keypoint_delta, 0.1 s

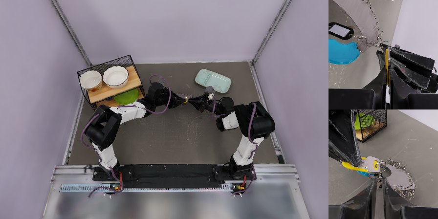R 120 836 524, -86 -4 51, 51 1 86, 10. L 75 815 512, 77 43 48, 36 -90 23, 4. Camera 960, -3 87 49, 100 3 0

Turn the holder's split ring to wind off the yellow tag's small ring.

R499491502498515495502515503 L496500505503502491506494494
